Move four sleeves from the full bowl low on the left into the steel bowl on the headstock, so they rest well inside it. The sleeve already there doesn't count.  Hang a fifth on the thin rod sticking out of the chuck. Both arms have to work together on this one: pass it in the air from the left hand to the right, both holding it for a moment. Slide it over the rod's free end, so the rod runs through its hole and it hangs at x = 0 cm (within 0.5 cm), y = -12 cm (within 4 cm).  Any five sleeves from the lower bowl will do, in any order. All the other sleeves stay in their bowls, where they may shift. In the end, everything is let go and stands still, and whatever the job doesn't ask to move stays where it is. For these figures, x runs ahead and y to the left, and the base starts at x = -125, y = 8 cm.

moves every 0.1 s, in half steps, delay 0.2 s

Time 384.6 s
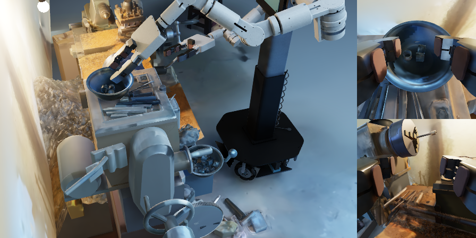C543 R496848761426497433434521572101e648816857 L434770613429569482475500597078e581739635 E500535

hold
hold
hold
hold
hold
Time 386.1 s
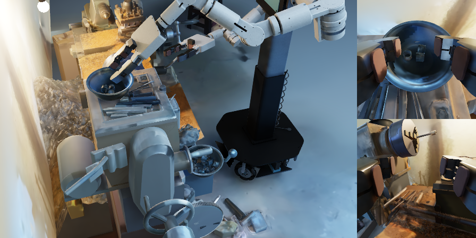C543 R496848761426497433434521572101e648816857 L434770613429569482475500597078e581739635 E500535

hold
hold
hold
hold
hold
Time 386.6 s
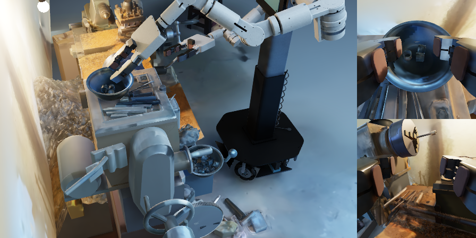C543 R496848761426497433434521572101e648816857 L434770613429569482475500597077e581739635 E500535

hold
hold
hold
hold
hold
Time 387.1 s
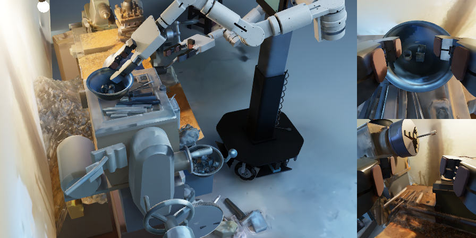C543 R496848761426497433434521572101e648816857 L434770613429569482475500597076e581739635 E500535

hold
hold
hold
hold
hold
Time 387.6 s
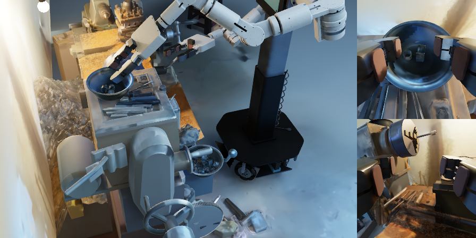C543 R496848761426497433434521572101e648816857 L434770613429569482475500597078e581739635 E500535

hold
hold
hold
L506500502e501506496
L522500504501502498500e504512493
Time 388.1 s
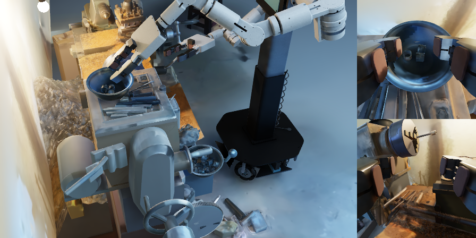C543 R496848761426497433434521572101e648816857 L434770613429569482475500597077e581740634 E500535

L541500508500502494500e505516491
L559500513500502492500e505518489
L576500517501502490500e509524484
L595504516502502488500e510528482
L607504513500504487500e512532481
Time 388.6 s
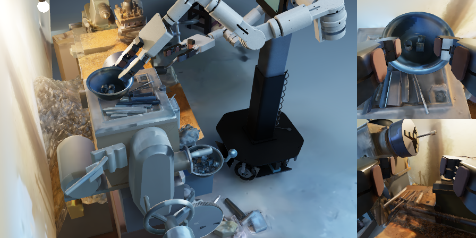C543 R496848761426497433434521572101e648816857 L447770616434573484477501597076e583744632 E500535

L620508511498504487500e515534479
L626510504496504486500e515532479
L625508502495504488500e514530481
L622512497493504488500e513528483
L608510494495504490500e513522485
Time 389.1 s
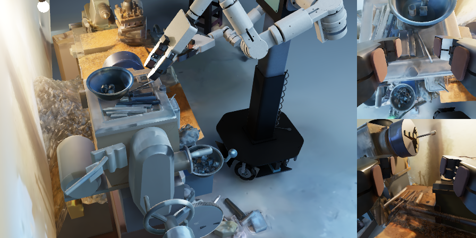C543 R496848761426497433434521572101e648816857 L477772618442580484481506598077e586751627 E500535

L590510491495502490500e510518486
L567508491496502493500e509514492
L539504495e506510495
L515502498e503506497
hold
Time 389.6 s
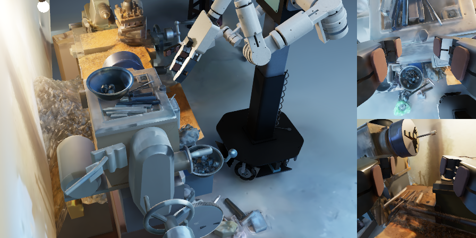C543 R496848761426497433434521572101e648816857 L501775616449584481483512598076e588756624 E500535

hold
hold
hold
hold
hold
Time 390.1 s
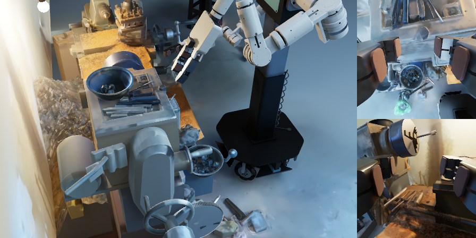C543 R496848761426497433434521572101e648816857 L502775616449584482484512598077e589757624 E500535

hold
hold
hold
hold
hold
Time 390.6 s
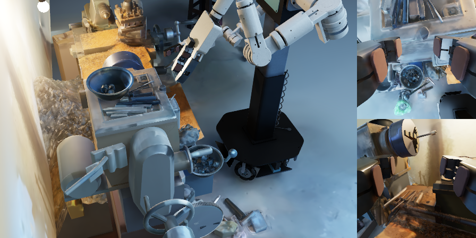C543 R496848761426497433434521572101e648816857 L502775616449584482484512598079e589757624 E500535

hold
hold
hold
hold
hold
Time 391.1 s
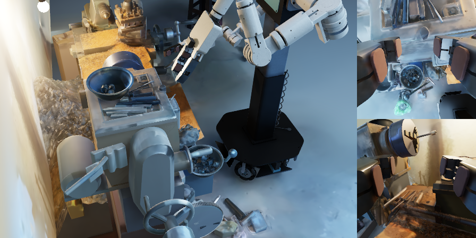C543 R496848761426497433434521572101e648816857 L502775616449584482484512598076e589757624 E500535

hold
hold
hold
hold
hold
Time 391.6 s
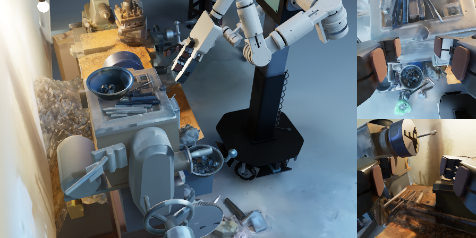C543 R496848761426497433434521572101e648816857 L502775616449584482484512598077e589757624 E500535

hold
hold
hold
hold
hold
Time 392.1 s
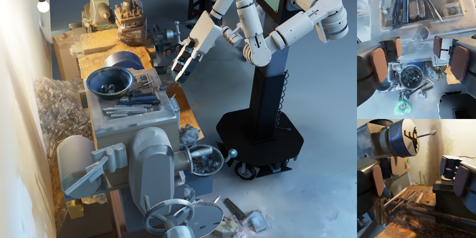C543 R496848761426497433434521572101e648816857 L502775616449584482484512598078e589757624 E500535

hold
hold
hold
hold
hold
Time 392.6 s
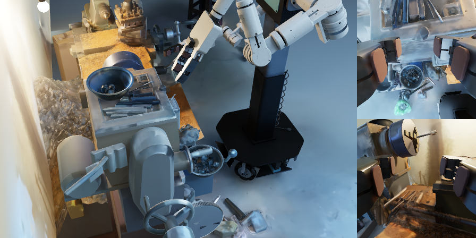C543 R496848761426497433434521572101e648816857 L502775616449584482484512598076e589757624 E500535

hold
hold
hold
L499524498502496499500e504514499
L498586485510486495500e518548495
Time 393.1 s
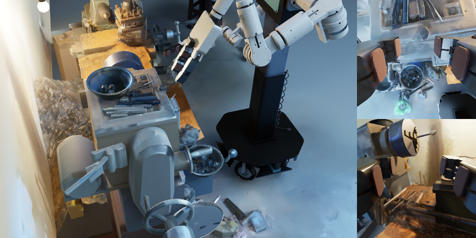C543 R496848761426497433434521572101e648816857 L502775616449584482484512598076e590760624 E500535

L503668470520472487500e540588493
L521740456529460481500e563620492
L550784450530454478500e585634494
L583802445526450476500e603634497
L615800444519450477500e615624499
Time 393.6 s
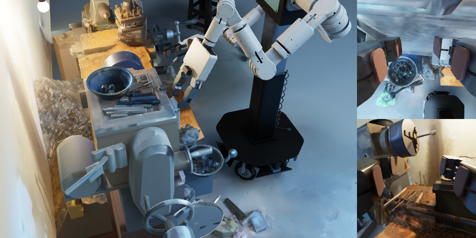C543 R496848761426497433434521572101e648816857 L504814610461591486462498592077e599776623 E500535

L627760452514456479500e610600501
L621706463510466480500e591572504
L582624476504480487500e555540504
L535546494502492494500e523516500
L509508498
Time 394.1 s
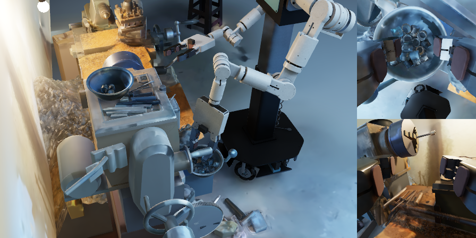C543 R496848761426497433434521572101e649816857 L531879598484598489429496570076e623802623 E500535

hold
hold
hold
hold
hold
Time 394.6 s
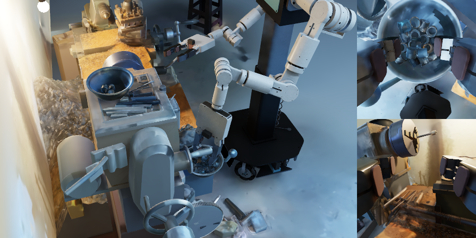C543 R496848760426497433434521572101e648816857 L534883596485598489427497568076e626804622 E500535

hold
hold
hold
hold
hold
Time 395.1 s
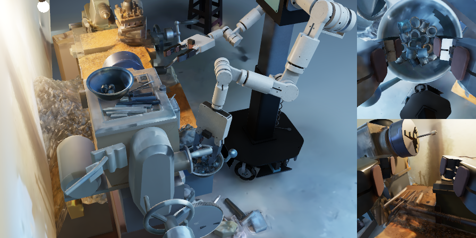C543 R496848760426497433434521572101e648816857 L534883596485598489427497568077e626804622 E500535

hold
hold
hold
hold
hold
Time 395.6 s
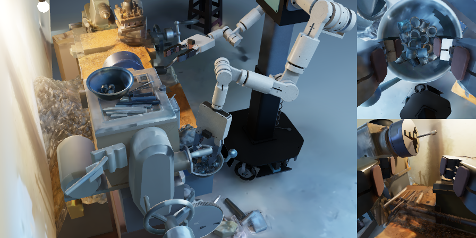C543 R496848760426497433434521572101e648816857 L534883596485598489427497568076e626804622 E500535

hold
hold
hold
hold
hold
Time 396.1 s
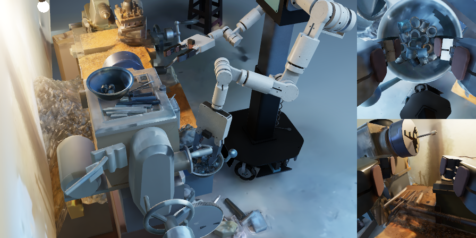C543 R496848760426497433434521572101e648816857 L534883596485598489427497568077e626804622 E500535

hold
hold
hold
hold
hold
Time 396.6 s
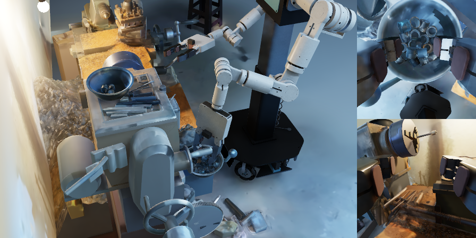C543 R496848760426497433434521572101e648816857 L534883596485598489427497568077e626804622 E500535

hold
hold
hold
hold
hold
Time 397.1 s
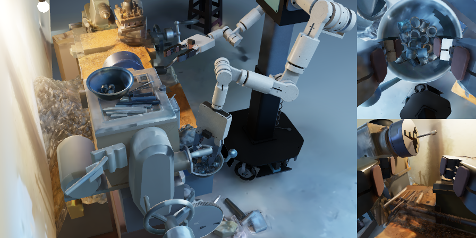C543 R496848760426497433434521572101e648816857 L534883596485598489427497568075e626804622 E500535

hold
hold
hold
hold
hold
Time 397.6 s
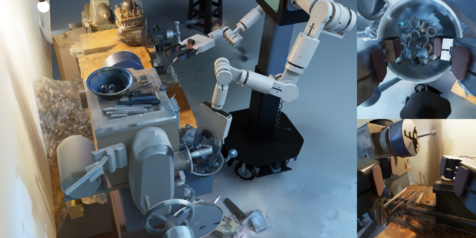C543 R496848760426497433434521572101e648816857 L534883596485598489427497568076e626804622 E500535

hold
hold
hold
hold
hold
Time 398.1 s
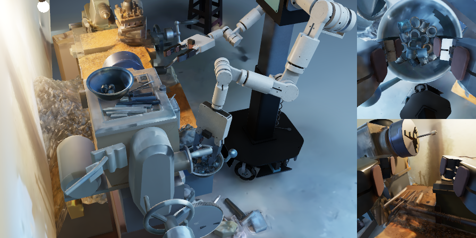C543 R496848760426497433434521572101e648816857 L534883596485598489427497568077e626804622 E500535

hold
hold
hold
hold
hold
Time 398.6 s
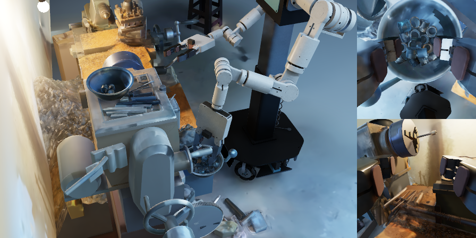C543 R496848760426497433434521572101e648816857 L534883596485598489427497568076e626804622 E500535

hold
hold
hold
hold
hold
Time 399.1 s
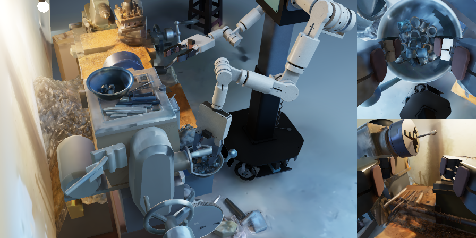C543 R496848760426497433434521572101e648816857 L534883596485598489427497568077e626804622 E500535

hold
hold
hold
hold
hold
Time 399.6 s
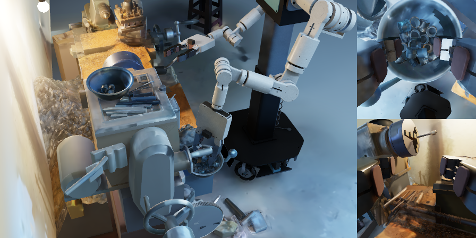C543 R496848760426497433434521572101e648816857 L534883596485598489427497568079e626804622 E500535

hold
hold
hold
hold
hold
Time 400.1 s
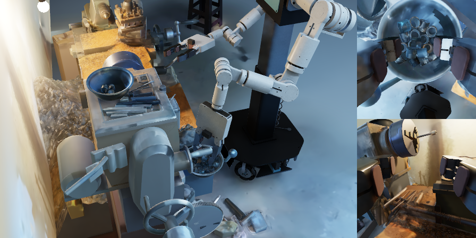C543 R496848760426497433434521572101e648816857 L534883596485598489427497568075e626804622 E500535

hold
hold
hold
hold
hold
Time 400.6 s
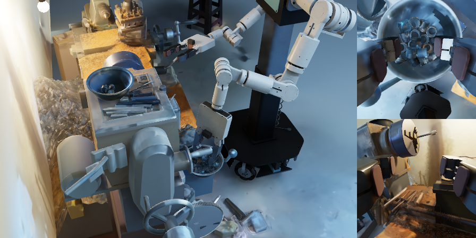C543 R496848760426497433434521572101e648816857 L534883596485598489427497568077e626804622 E500535

hold
hold
hold
hold
hold
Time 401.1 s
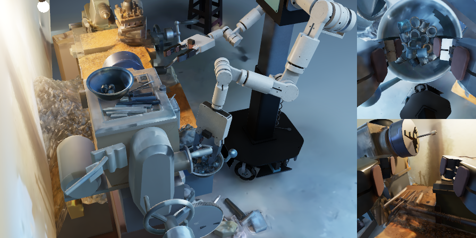C543 R496848760426497433434521572101e648816857 L534883596485598489427497568077e626804622 E500535

hold
hold
L499510498500500500465
L497518497500500500464
L499512498500500500506
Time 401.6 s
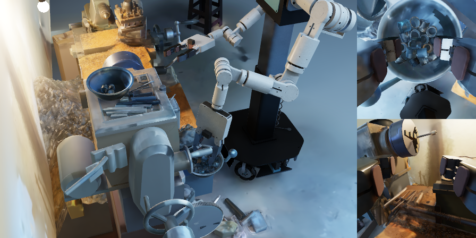C543 R496848760426497433434521572101e648816857 L533883596485598489427496568035e626804623 E500535

L501512498
L501516498
L501516498
L501514498
L501512498
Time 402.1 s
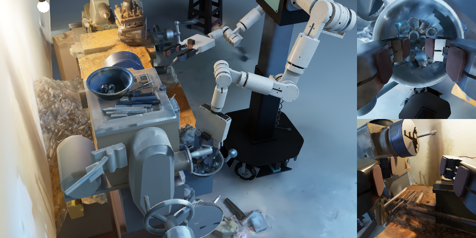C543 R496848760426497433434521572101e648816857 L533886596485598489426496568043e627804623 E500535

L501512498
L501512498
L500510500
L500510500
L500510500
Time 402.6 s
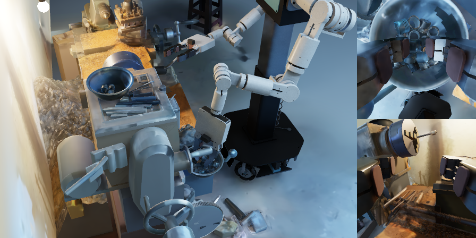C543 R496848760426497433434521572101e648816857 L533889595485598489426496568042e627805623 E500535

L501508498
L501506498
L500506500
L500504500
L500504500
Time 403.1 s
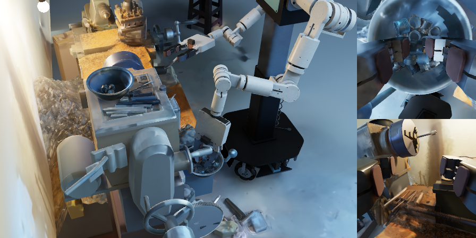C543 R496848760426497433434521572101e648816857 L533891595485598489426496567041e627805623 E500535

L500506500
L500506500
L500504500
L500504500
L500504500
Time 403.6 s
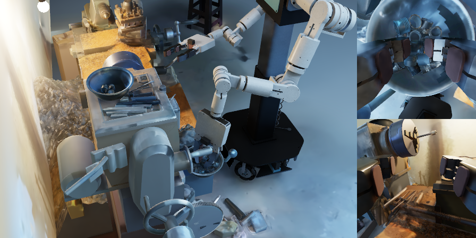C543 R496848760426497433434521572101e648816857 L532892595485598489426496567039e628805623 E500535

L500506500
L500506500
L500504500
L500504500
L500504500
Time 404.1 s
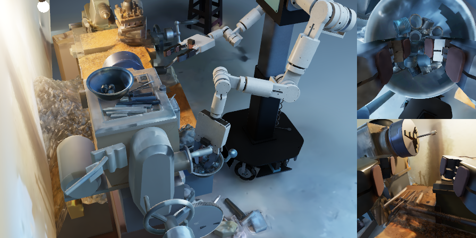C543 R496848760426497433434521572101e648816857 L532894594485598489426496567043e628805623 E500535

hold
hold
hold
hold
hold
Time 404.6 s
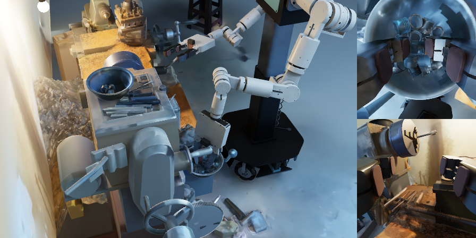C543 R496848760426497433434521572101e648816857 L532894594485598489426496567042e628805623 E500535

hold
hold
hold
hold
hold
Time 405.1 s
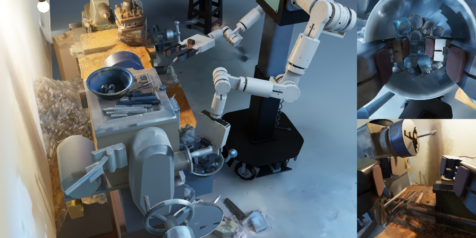C543 R496848760426497433434521572101e648816857 L532894594485598489426496567042e628805623 E500535

hold
hold
hold
hold
hold
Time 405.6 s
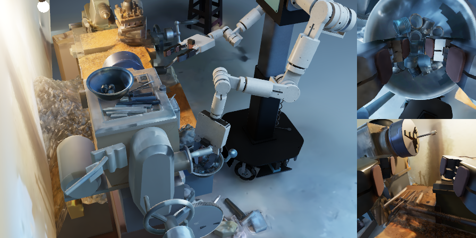C543 R496848760426497433434521572101e648816857 L532894594485598489426496567041e628805623 E500535

hold
hold
hold
hold
hold
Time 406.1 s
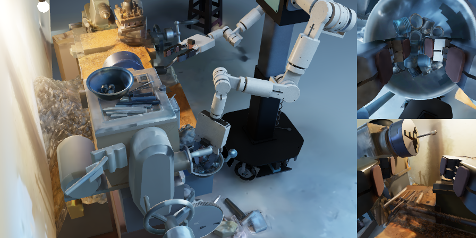C543 R496848760426497433434521572101e648816857 L532894594485598489426496567039e628805623 E500535

hold
hold
hold
hold
hold
